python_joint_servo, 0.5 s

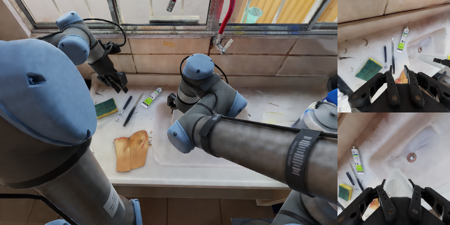R joints -45 -97 -123 -42 91 83, 431 -25 198, 8 10 -99, -61 -78 -13, 68. L joints -73 -106 -102 -75 72 37, 541 225 233, -12 -36 -93, -30 -88 38, 38. Camera 44 16 846, 53 1 -85, 2 -100 0
right.servo_j([-0.777, -1.689, -2.149, -0.740, 1.582, 1.446])
right.gripper.move(0.068)
left.servo_j([-1.266, -1.854, -1.781, -1.312, 1.263, 0.650])
left.gripper.move(0.038)

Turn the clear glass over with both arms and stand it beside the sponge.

right.servo_j([-0.729, -1.598, -2.434, 0.056, 1.609, 1.510])
right.gripper.move(0.028)
left.servo_j([-1.100, -1.978, -1.596, -1.965, 0.936, 1.058])
left.gripper.move(0.061)
